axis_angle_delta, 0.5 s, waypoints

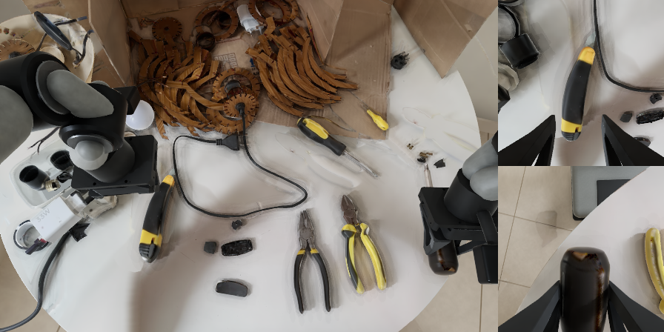R 385 -195 58, -41 1 -91, 3 100 0, 37. L 465 242 95, 0 -12 -99, 4 -99 12, 39. Camera 280 79 603, 39 1 -92, 1 -100 -1

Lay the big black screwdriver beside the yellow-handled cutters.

right position: -0.9 -0.2 -0.3; rotation: 0.01 -0.11 0.99 6.8; gripper: 0.0
left position: 0.0 0.0 0.0; gripper: 4.0
